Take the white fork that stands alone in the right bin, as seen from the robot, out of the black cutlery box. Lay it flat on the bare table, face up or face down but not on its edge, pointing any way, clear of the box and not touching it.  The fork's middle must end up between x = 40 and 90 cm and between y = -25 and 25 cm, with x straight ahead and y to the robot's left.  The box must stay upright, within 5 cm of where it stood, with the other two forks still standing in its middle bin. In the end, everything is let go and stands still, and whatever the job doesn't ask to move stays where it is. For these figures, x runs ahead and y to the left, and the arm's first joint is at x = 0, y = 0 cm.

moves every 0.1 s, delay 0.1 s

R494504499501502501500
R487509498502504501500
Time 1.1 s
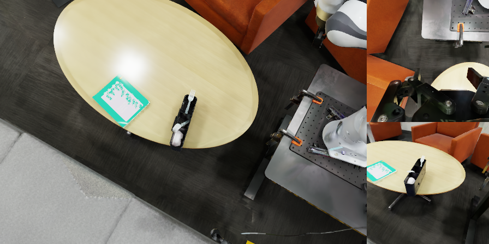C574 R627749399526597503454515412088e684650308

R475517496504508502492
R465525494505511503492
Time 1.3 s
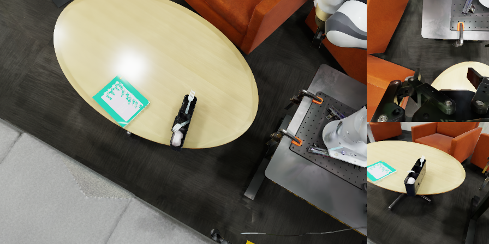C574 R625750399525597504453516413087e683650309

R459532491505514504494
R468527492504511504500
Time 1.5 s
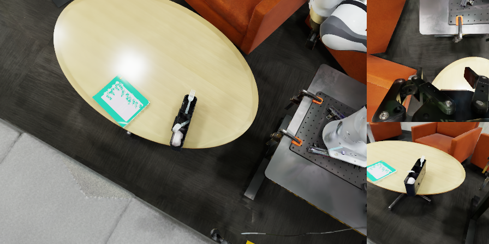C574 R620752399524597505449517416080e681649310

R468527492504511504500
R467527492505512504500
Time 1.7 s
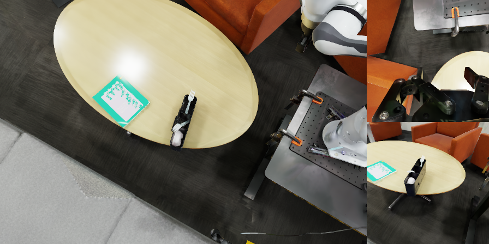C574 R615756398523597506444519419080e678648313

R462529491506514505500
R470524491504511504500
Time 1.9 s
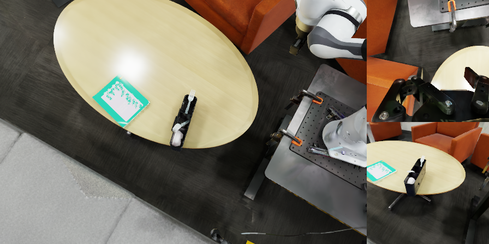C574 R611760397522597508439520423080e675648314

R469526491504512504492
R467527491504513504492
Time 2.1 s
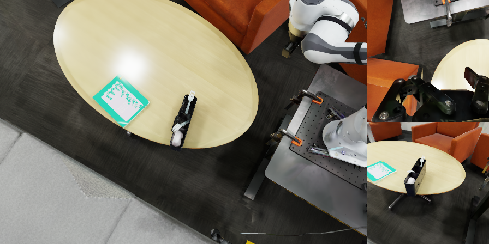C574 R606763396521597509435521427080e672647316

R462530491505514505493
R469524491503511504500
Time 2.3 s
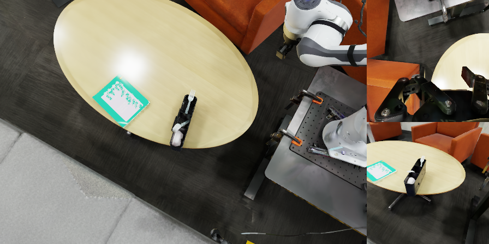C574 R601766396520597510431521431072e669647318

R468525491503512504500
R466525493504513504500
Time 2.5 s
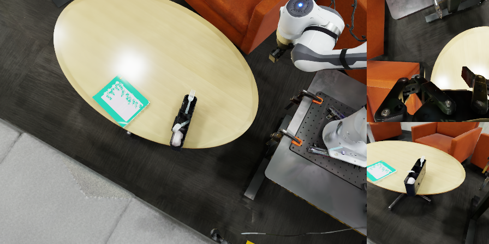C574 R597770394519598512427522435072e665646321

R460527493505514505500
R468522495504511503500
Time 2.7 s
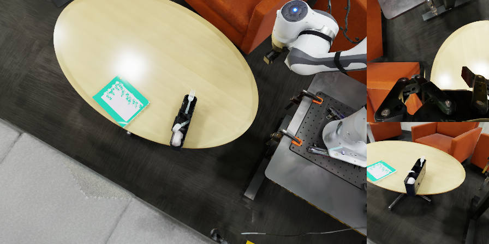C574 R592773393517598513423521440072e662646323

R467524495504511503492
R466525497505512503492
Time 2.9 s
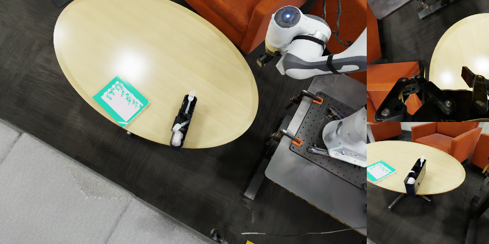C574 R587777392516598513419521445071e658647325

R461528497507514503494
R469523499506510502500
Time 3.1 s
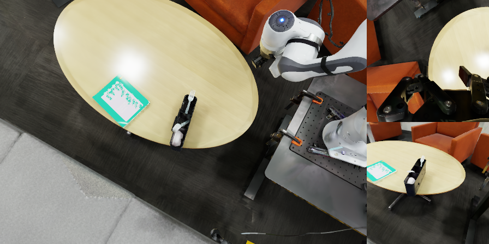C574 R583780391515598514415520450063e654647327

R468525498506510502500
R466525499506511503500
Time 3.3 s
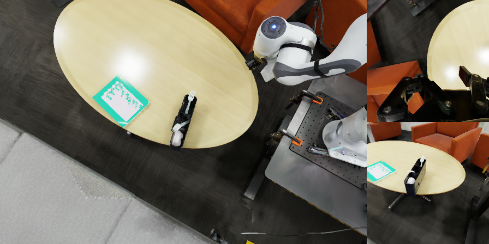C574 R578783390514598516413520456064e649648330

R461528498507513504500
R469523498505510503500
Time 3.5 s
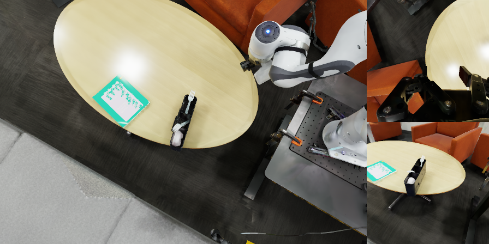C574 R573787390514597518410520461064e645649332

R467525498505510502492
R465526498505511503492
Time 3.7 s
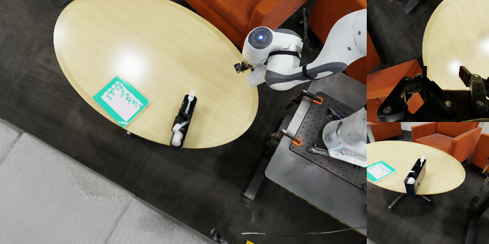C574 R569790389513597519408519466063e641651335

R460528498507513503494
R468524498505510503500
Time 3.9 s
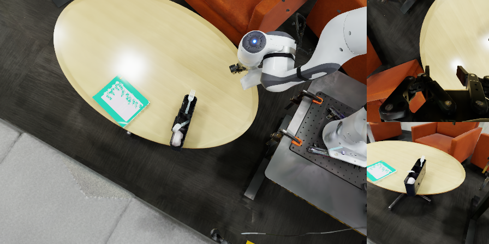C574 R564793388513597521406519472056e637652337

R467526497505510503500
R466527498506511503500
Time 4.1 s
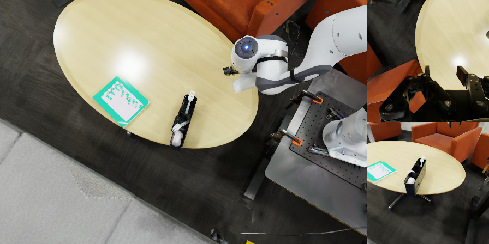C574 R559797387513597522404518478056e632655339

R462529499507513504500
R469524500506510503500
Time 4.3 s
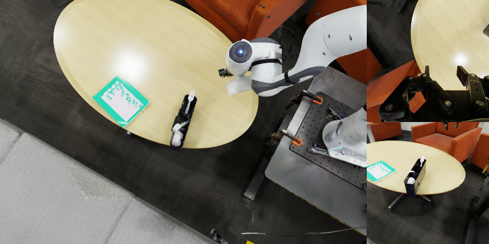C574 R555800386513596524403517483056e628657341

R468526500506510503493
R466527501506511503493
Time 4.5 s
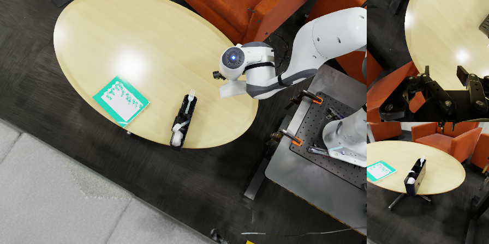C574 R550803385512596525402516489056e623660342

R462529500507513504494
R469524501506510503500
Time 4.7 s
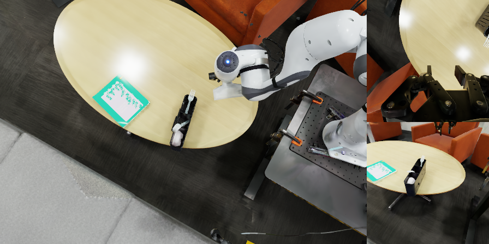C574 R545806385512596527401514495049e619663342

R468526500506510502500
R467527501507511502500
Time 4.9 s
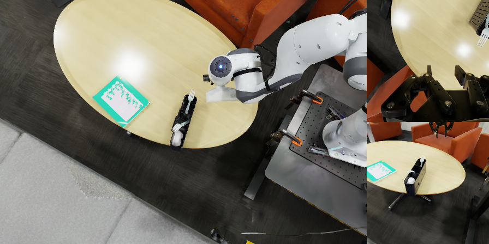C574 R540810384512595528401512500049e614666342

R463529501508513503500
R472523502507510501500
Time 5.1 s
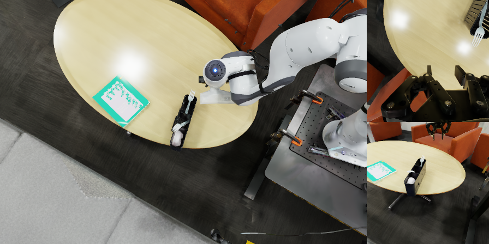C574 R535813383511595529401510506049e610670342

R471525502507511501500
R470525502508512501500
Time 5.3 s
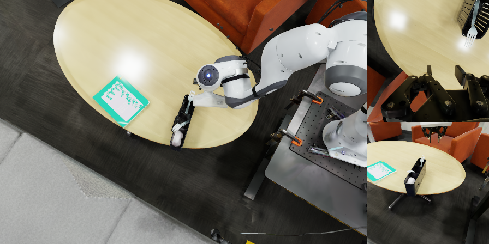C574 R530817382511595531401508512049e606674342

R467526502508513502500
R473523502507510501500
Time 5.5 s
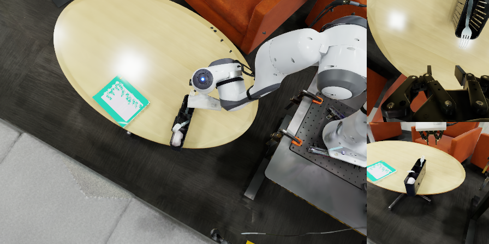C574 R526820382512594532402506517049e602678341

R475522502507509500500
R479519503506509500500
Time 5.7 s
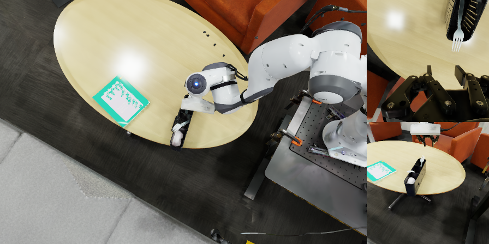C574 R521824381512593535403504523049e597683340

R481516503505508500500
R484514502505507500500
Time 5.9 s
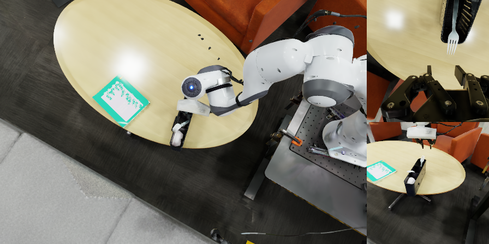C574 R518826381512593536403503526049e596686339

R488513501504507500500
R491511501503506500500
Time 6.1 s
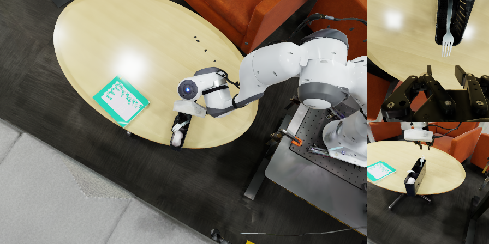C574 R515827381512592537404502528049e594688339

R495508501502505499500
R497507501502505499500
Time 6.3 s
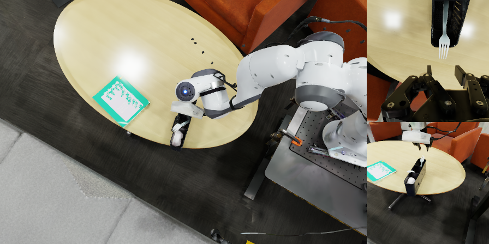C574 R513829381512592538405500530049e592691338

R497507500502505499500
R497507499502505499500
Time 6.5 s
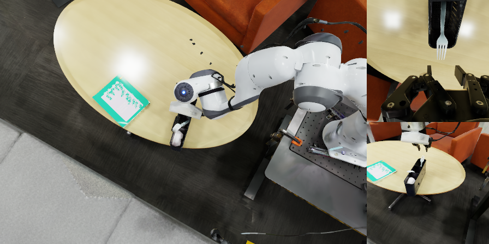C574 R512829381512591539405500531049e592692338

R497508498502505499500
R499506499501504499500
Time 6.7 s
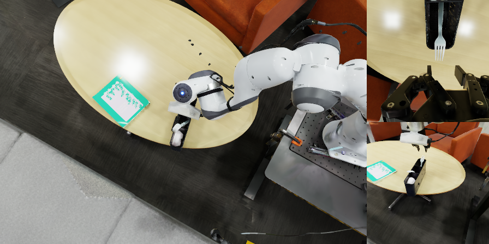C574 R511830381512591539405499532049e591693338

R501505499501503498500
R503503500501503498500
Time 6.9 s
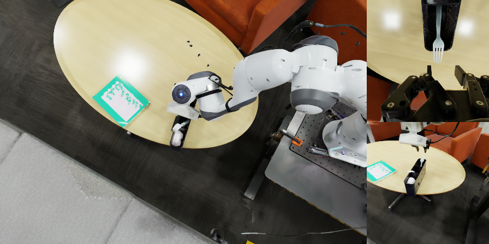C574 R510831381512591539406499533049e590694338

R504502500501503498500
R505502500500503498500
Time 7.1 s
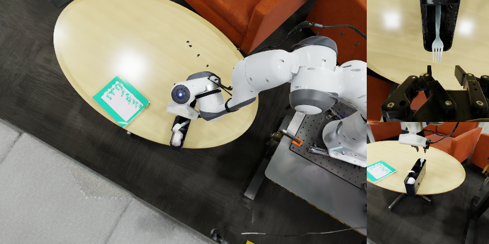C574 R510831381513591540406499533049e590695338

R506502499500503498500
R505502499
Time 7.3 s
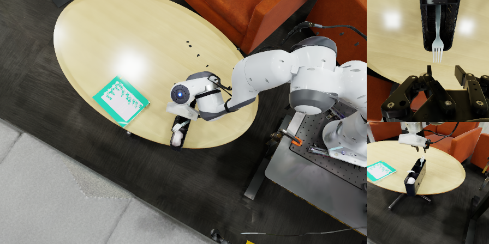C574 R510831381514591539406499534049e590695337

R503501499
hold
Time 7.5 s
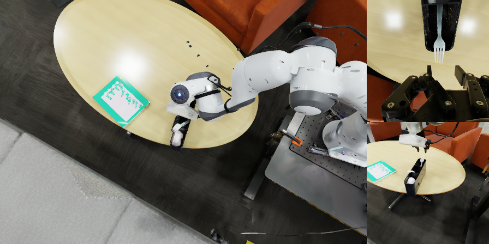C574 R511831381515591539406500535049e590695337

hold
hold
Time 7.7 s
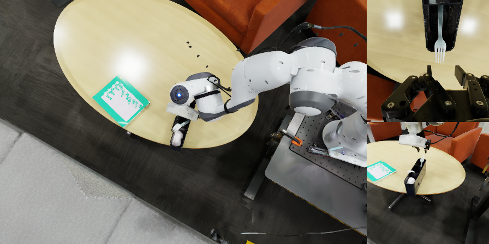C574 R511832381515591539407500535049e590695337

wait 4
R500504500500499500500
R500509499
R501517501500497500500
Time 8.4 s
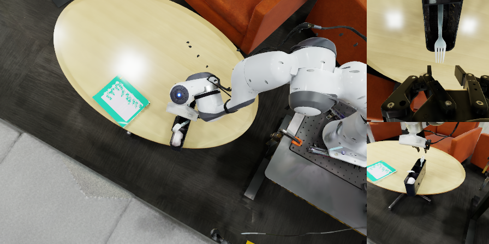C574 R511832381516591539407501536049e590695337

R501524503500497501500
R500527506500497501500
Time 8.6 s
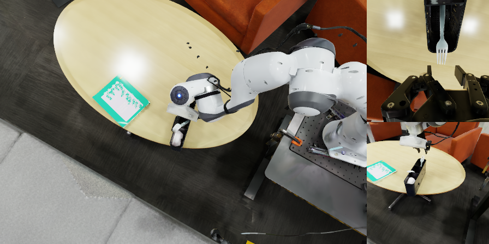C574 R513834380516591539407502535049e589697337

R498527508501497502500
R496523509501497502500
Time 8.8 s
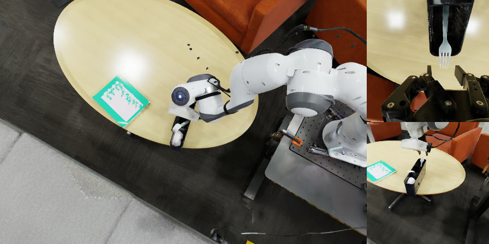C574 R513837381517591539406502535049e588698337

R495519508501497502500
R494513506501497502500
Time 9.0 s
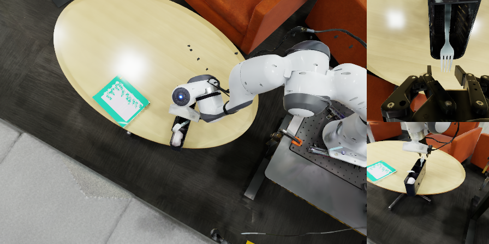C574 R514841382517590539406502535049e588701338

R494509505501497503500
R494505504500497503500
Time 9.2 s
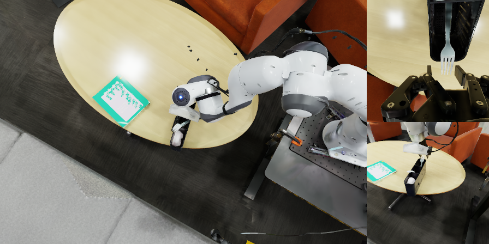C574 R514843383517590539406502535049e587702338

R495502503500497502500
R495501502500497502493
